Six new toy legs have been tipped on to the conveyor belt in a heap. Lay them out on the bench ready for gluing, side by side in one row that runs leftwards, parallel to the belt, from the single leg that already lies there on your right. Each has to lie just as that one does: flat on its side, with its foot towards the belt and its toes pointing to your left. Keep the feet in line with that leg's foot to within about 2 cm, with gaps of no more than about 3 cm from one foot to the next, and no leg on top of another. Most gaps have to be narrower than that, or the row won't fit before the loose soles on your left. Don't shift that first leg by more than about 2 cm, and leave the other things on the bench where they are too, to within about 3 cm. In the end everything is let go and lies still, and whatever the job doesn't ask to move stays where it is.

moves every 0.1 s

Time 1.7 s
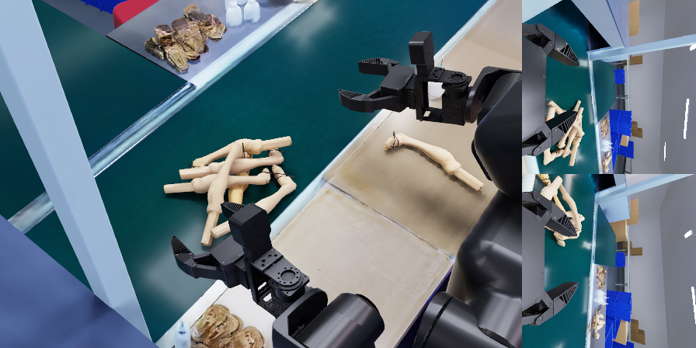C550 R534708482416524549550502586095e635741417 L465706394434522572574503567095e548742308

L500500500500500500460
L500500500500500500460
L500500500500500500460
L500500500500500500460
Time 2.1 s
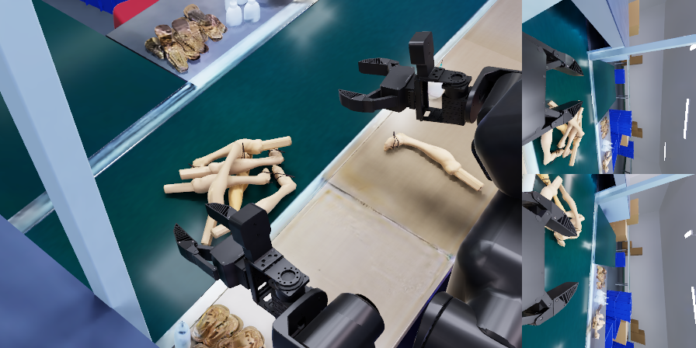C550 R534708482416524549550502586095e635741417 L465706394434522572574503567058e548742308

L500500500500500500460
L500500500500500500460
L500500500500500500472
L500500500500500500486
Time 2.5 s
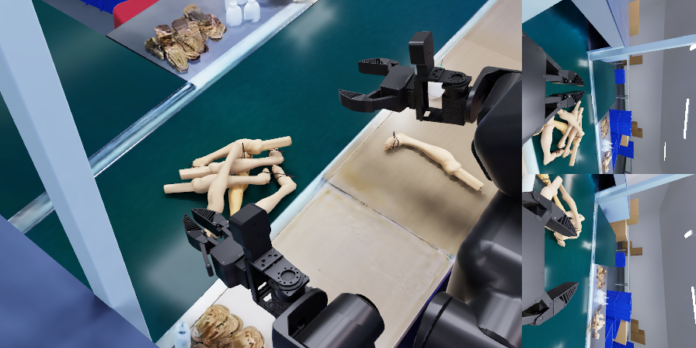C550 R534708482416524549550502586095e635741417 L465706394434522572574503567011e548742308

hold
hold
hold
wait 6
R508501502498497493500
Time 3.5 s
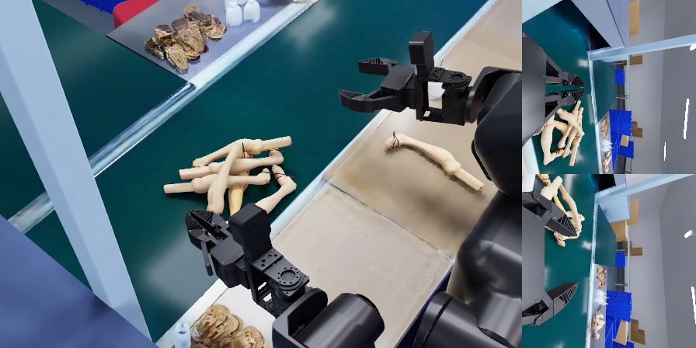C550 R535709482416527547549501587095e635740419 L465706394434522572574503567005e548742308

R517502504496495486500
R524491509497494485500
R517495511498498489500e531465574
R522498509495496485500e537451581
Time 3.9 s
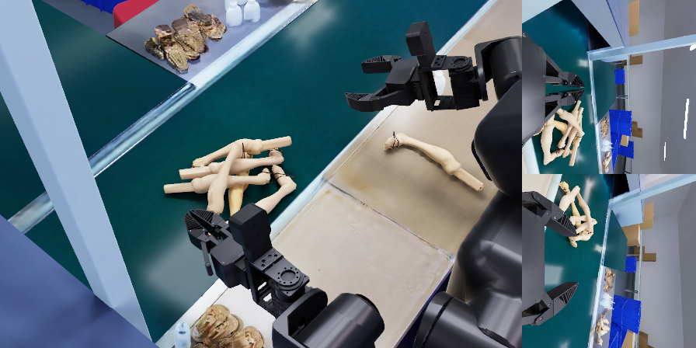C550 R538710481417539540543497590095e638733438 L465706394434522572574503567005e548742308

R531495511494493482500e544435586
R538494514492491478500e552418586
R542493517491490476500e554407578
R542494517491490476500e548404564
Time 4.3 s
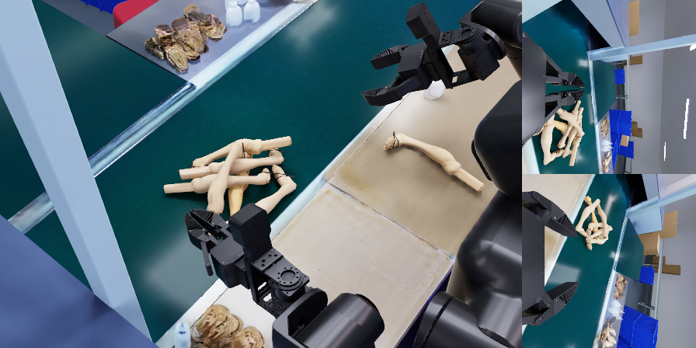C550 R547710482424560525529497596095e651712460 L465706394434522572574503567005e548742308

R536495518493491479500e533416543
R526499513494491483500
R522503505493490485500
R521500507493490487500
